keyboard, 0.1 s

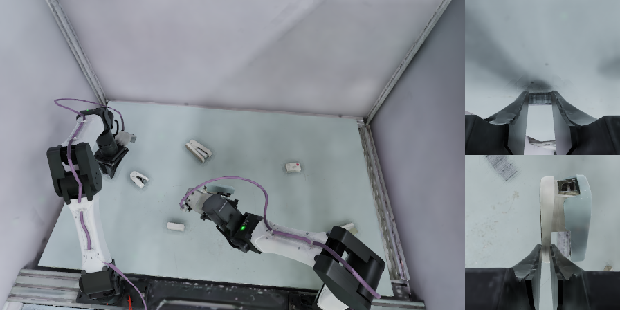R -19 834 366, -36 58 73, 42 -59 69, 9. L -434 921 511, -4 99 -11, 91 -1 -42, 23. Camera 938, 2 84 54, 100 -2 0

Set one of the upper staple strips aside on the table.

R> a9 r2 s1 i4 q2 l1 x9 L> f3 s1 x23
